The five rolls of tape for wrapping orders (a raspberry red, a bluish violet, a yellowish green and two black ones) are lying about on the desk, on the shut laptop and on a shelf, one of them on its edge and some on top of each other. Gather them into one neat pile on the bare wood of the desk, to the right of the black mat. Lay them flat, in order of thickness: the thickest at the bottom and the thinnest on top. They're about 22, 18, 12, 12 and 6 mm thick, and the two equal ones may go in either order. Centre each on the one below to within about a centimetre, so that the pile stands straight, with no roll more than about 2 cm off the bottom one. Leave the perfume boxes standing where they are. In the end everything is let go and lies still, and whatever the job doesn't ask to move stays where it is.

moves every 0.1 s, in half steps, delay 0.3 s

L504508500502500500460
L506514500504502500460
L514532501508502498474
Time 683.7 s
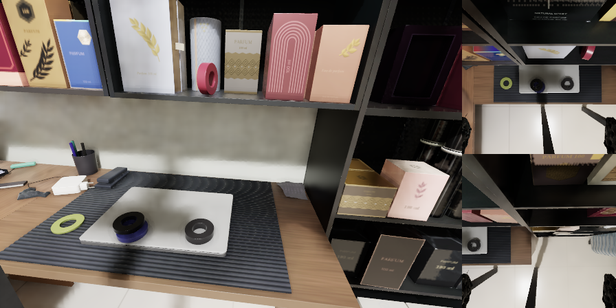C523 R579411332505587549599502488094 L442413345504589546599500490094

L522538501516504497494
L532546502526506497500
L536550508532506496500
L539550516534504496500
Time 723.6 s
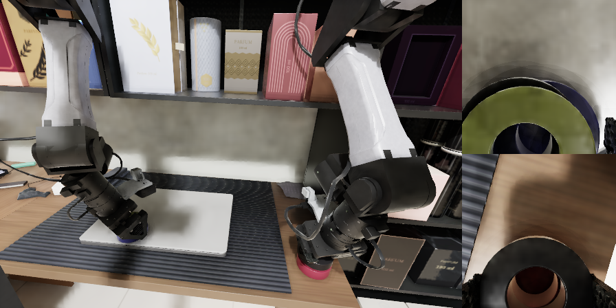C523 R550592330495591540598498517071 L442593347523592531582499442093

R496498494
R498498494
R498498494
R500498496
R500498496
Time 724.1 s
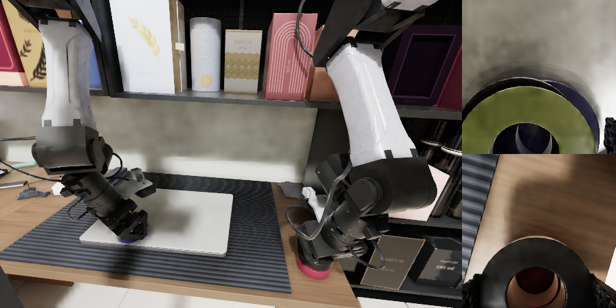C523 R549592330494592540598499518071 L442593347523592531582499442093

R500498496
hold
hold
R500498504
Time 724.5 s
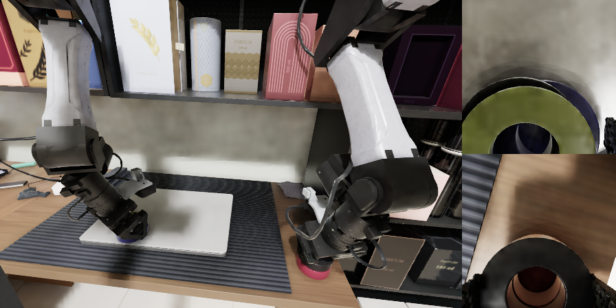C523 R549592329493592539598500518071 L442593347523592531582499442093

R498498504
R498498504
R498498504502500500524 L502500498500500500461
R500498504502500500524 L502500500500500500461
R500498504502500500518 L500500500500500500479
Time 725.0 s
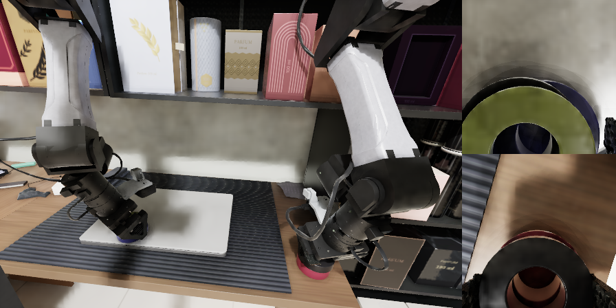C523 R549592329493592539598500518071 L442593347523592531582499442093

R500498504 L500500498500500500484
R498498504 L500500498500500500484
R500498504 L500500498500500500484
R497476522508500500500 L495482514504500500490
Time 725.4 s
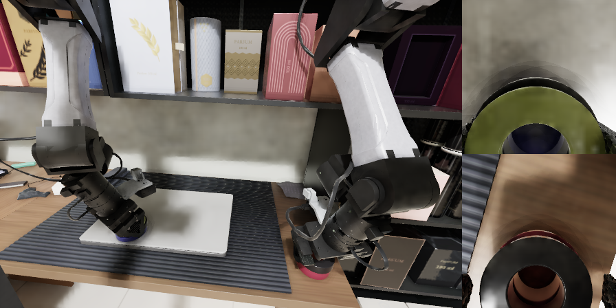C523 R549592329493592539598500518093 L442593347523592531582499442071

R494454540516500501500 L491464528510500501490
R496432536516500501500 L495450526510500501490
R498416538518502501500 L499434524512502503490
R514418529518502501500 L515430527516502503490
R527426515518502499500 L530432532522502505490
R540446500516502497500 L547450520520504505490
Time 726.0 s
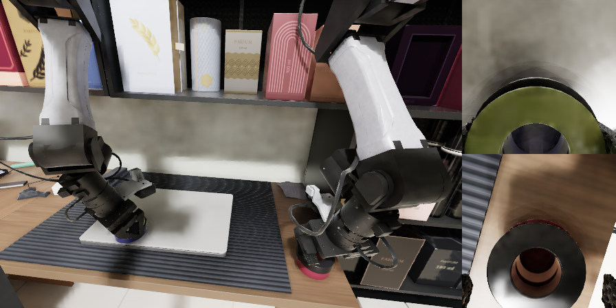C523 R550588327493592538598500518093 L442591344524592530582498442071

R544460490514500497500 L554466501518502505490
R538468494514498497500 L548476498516498505490
R541470488512496497500 L552476497518496505490
R546470470510494497500 L561476485518496505490
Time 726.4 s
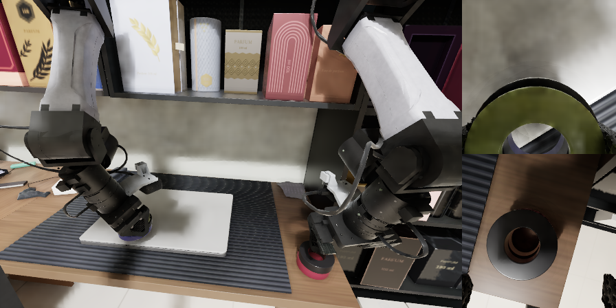C523 R555578323495592539599499515093 L449585341524592531579500439071

R557466473506494498500 L569472480518496505490
R559462481506492498500 L571470484520496503490
R558460489504488502500 L568466494522492503490
R556456503504484502500 L568464500524490503490
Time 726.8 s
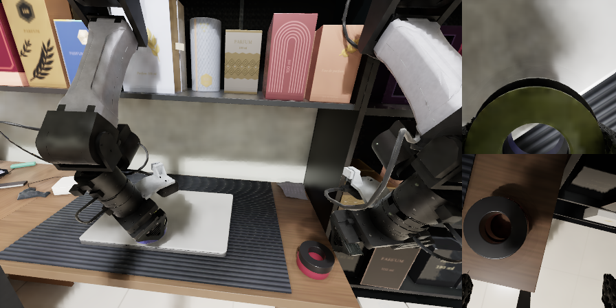C523 R564574319498591542599497512093 L460583337523591535576506436071

R555456513504482504500 L571460508526488501490
R546462506500482504500 L571456514526488499490
R526474493496482506500 L551460521524484497490
R521474483494484508500 L551462515518484499490
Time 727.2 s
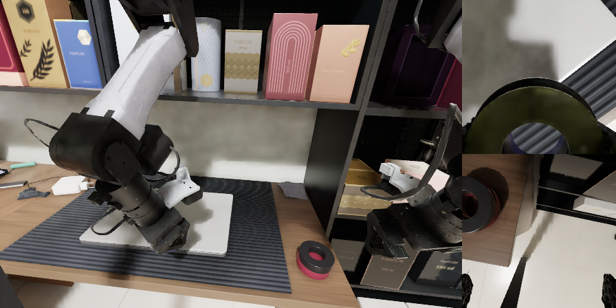C523 R575568314499591541599496509093 L473581331523589540572512431071

R527472483493484510500 L563464509516486503490
R527472489495488510500 L581464510514492501490
R522476495496490508500 L595466513512496497490
R496488494496488508500 L565472527510492497490
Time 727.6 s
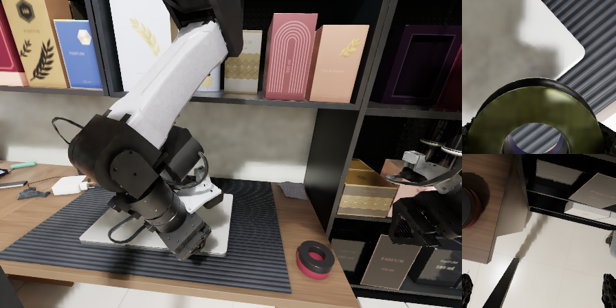C523 R584563315498591541599496513093 L483579328522587545571518432071

R482498491497490510500 L564478529504494498490
R482498493497492510500 L569482522498498498490
R486496499498494508500 L589484517494506498490
R490496501500496508500 L605482513492510496490
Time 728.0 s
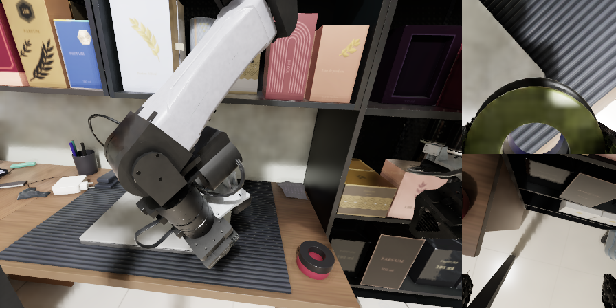C523 R590560314497591540599496515093 L494577325524586546568519429071

R492494504502498506500 L607484508490512497490
R496494504 L602488501486514497490
R498496504 L602490497482516497490
L606486496482518497490
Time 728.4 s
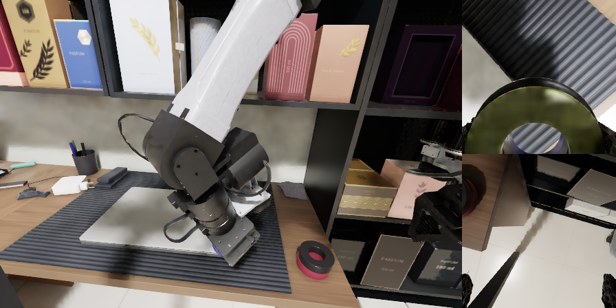C523 R588560313494592539598499517093 L505577326525587543565518426071

L614480498482518495490
L618476498482518495490
L590474499486514495490
L580474498488512497490
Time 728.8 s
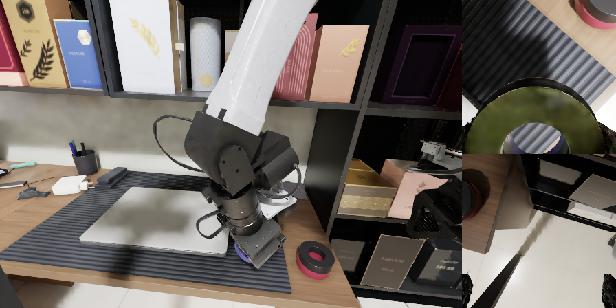C523 R587560314493591540598500518093 L516579325527590534558513420071

L572476498488512497490
L578476502490512497490
L572472504494510492490
L560478503494508494490
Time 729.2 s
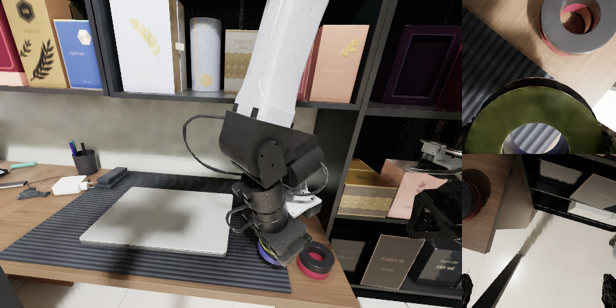C523 R587560314492591540598500518093 L527580324529592526553507416071

L552482501494508496490
L554484505496508496490
L550486505496508494490
L540490500496508496490
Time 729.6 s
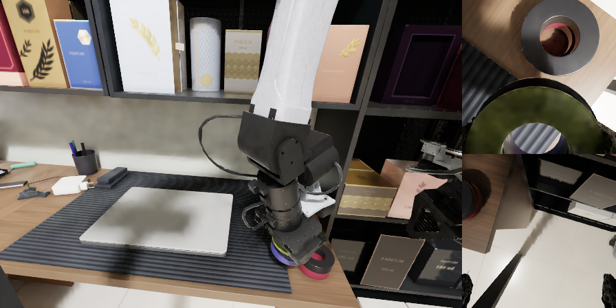C523 R587560314492591540598500518093 L534580324531593522551504414071

L528494495496508498490
L524500495496506500490
L522506495496506500490
L520506495496506500490
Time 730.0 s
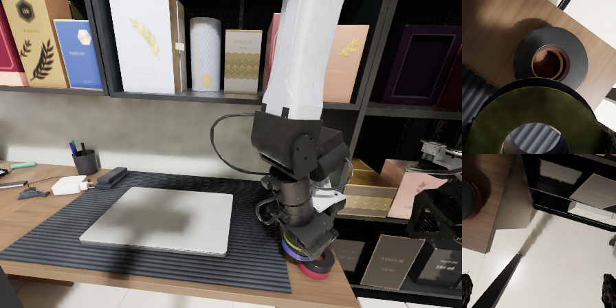C523 R587560314492591540598500518093 L540579326533592521550502413071

L512506491496506500490
L505504490496506502490
L505502490496506500490
L510500491498506500490
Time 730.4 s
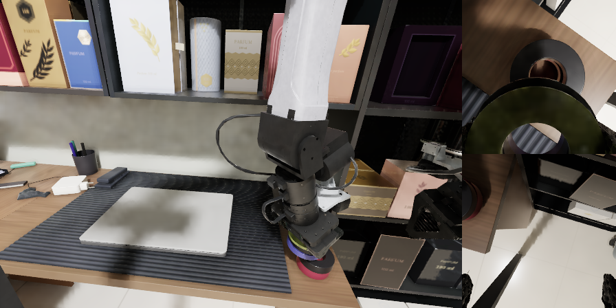C523 R587560314492591540598500518093 L542580327534592521549501413071

L510498493
L510498493
L506500496
hold
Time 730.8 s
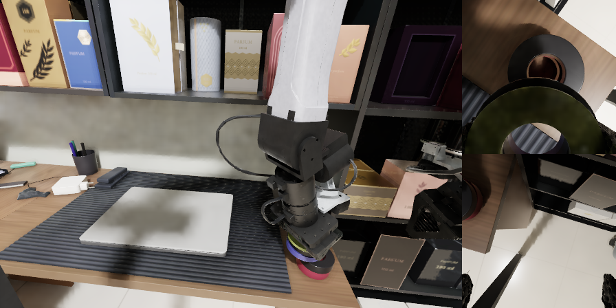C523 R587560314492591540598500518093 L542580326533592520549501413071

hold
hold
hold
hold
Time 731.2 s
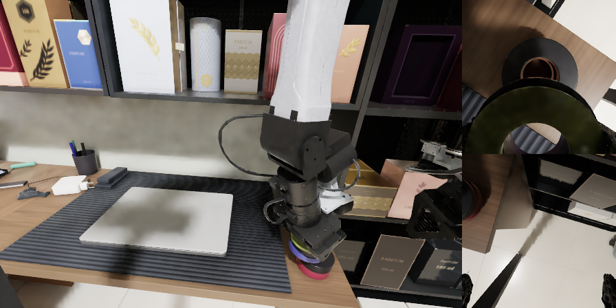C523 R587560314492591540598500518093 L543580326534592519547500412071

L506502504
L512504505
L527510513
L535512516
L531512514
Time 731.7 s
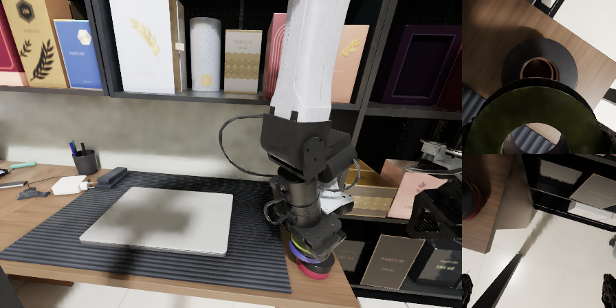C523 R587560314492591540598500518093 L543580326534592518547501412071

L520516509
L510520503
L504522500
L502520498
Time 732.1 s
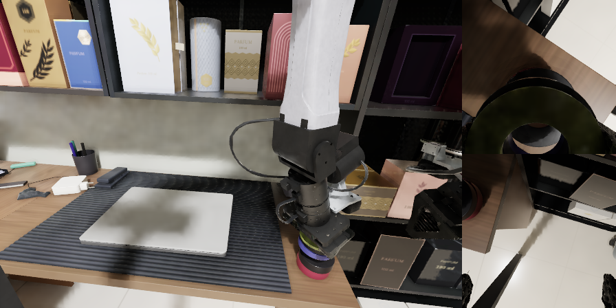C523 R587560314492591540598500518093 L550582329536591519547501411071

L502516500
L504514502
L504514502
L502512500
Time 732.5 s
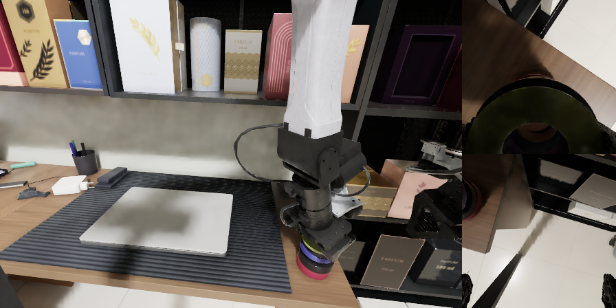C523 R587560314492591540598500518093 L551585329534592519546501411071

L500508500
hold
hold
L504498502
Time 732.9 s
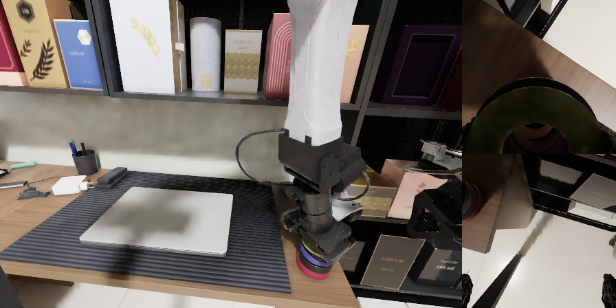C523 R587560314492591540598500518093 L551587330534592518546501411071

L504498502
hold
hold
hold
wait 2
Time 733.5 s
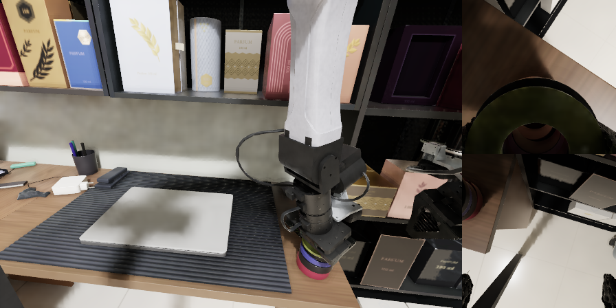C523 R587560314492591540598500518093 L551587330534592518546501411071

L498500500500498500524
L500500500500498500524
L500500500500498500518
hold
hold
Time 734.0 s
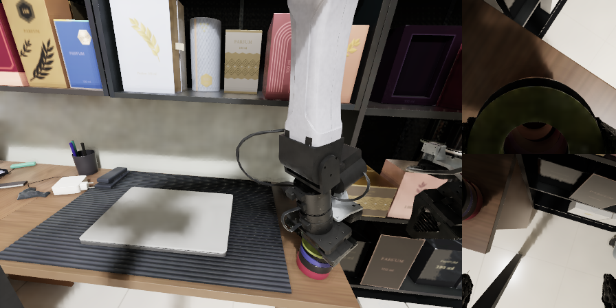C523 R587560314492591540598500518093 L552587329534592518546501411084

hold
L515472509504500494500
L529446519505500488500
L521422513505500488500
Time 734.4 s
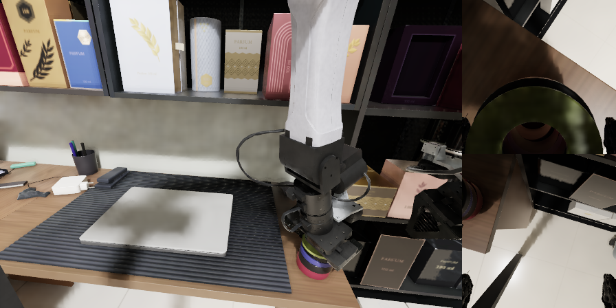C523 R587560314492592540598500518093 L552587329534592518547500412093

L523394515507500488500
L525380515507500486500
L523380515507500484500
L513404509507500486500
L502430504505500490500
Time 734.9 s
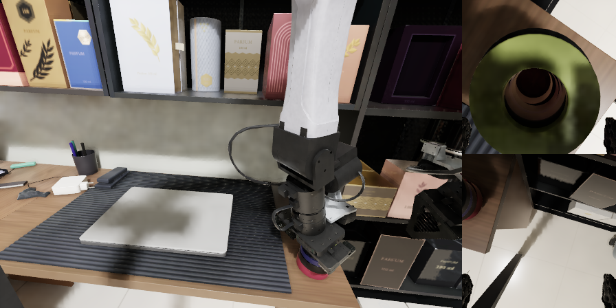C523 R587560314492592540598500518093 L545584326530594516547500412093

L502446504506500492500
L506450508506500492500
L517446513505500490500
L525444517507500488500
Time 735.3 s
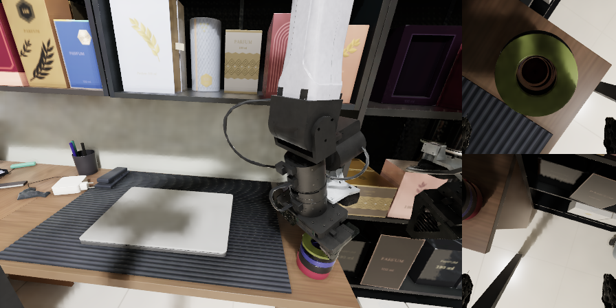C523 R587560314492592540598500518093 L542575324530594516547500412093

L527440519507500488500
L523438515507500488500
L525444517507500488500
L529450519507500488500
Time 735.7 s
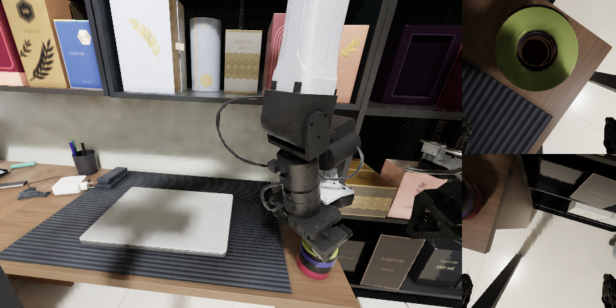C523 R587560314492592540598500518093 L538574322528595515547500412093

L533456522507500488500
L531456520507500488500
L531456520507500488500
L531456520507500488500
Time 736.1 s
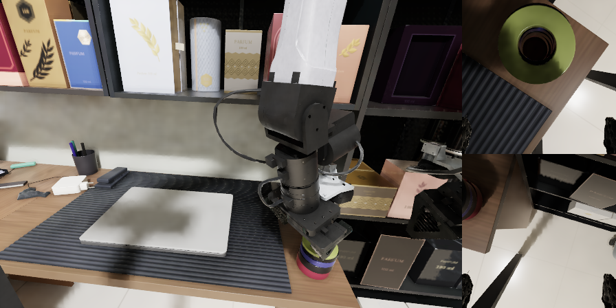C523 R587560314492592540598500518093 L538572322529595515547500412093

L531462520507500488500
L525474517506500492500
L508490508
L494502500
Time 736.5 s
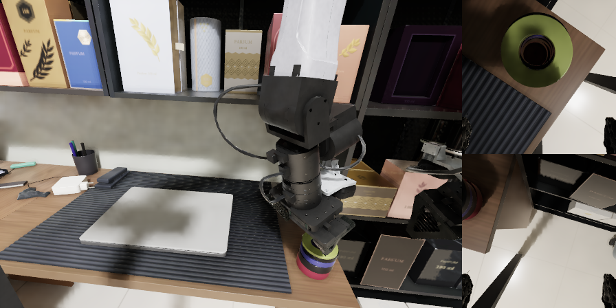C523 R587560314492592540598500518093 L539568323531594517547500412093

L490506497
L492506496
L494506496
L496504498
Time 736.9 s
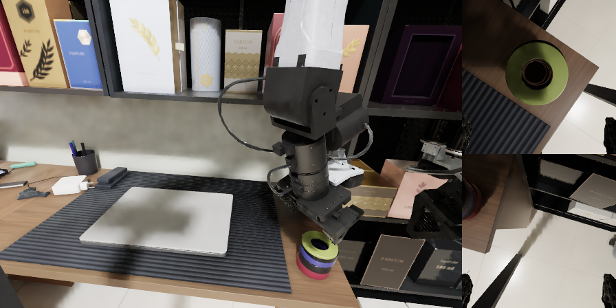C523 R587560314492592540598500518093 L543566324535592518547500412093

L496504498
L496504498
L496504498
L496504498
L496504498
L496504498
L498504498
L498504498
L496504498
L496504498
L496504498
L498504498
L498504498
L498504498
hold
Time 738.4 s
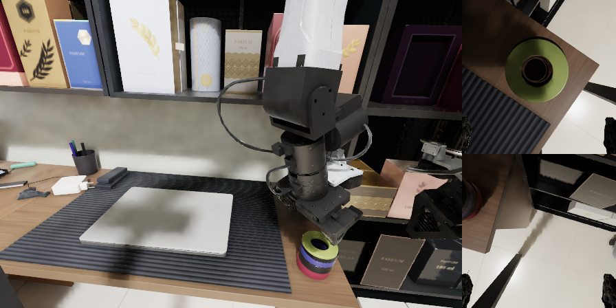C523 R587560314492592540598500518093 L542566324534592518547500412093

done
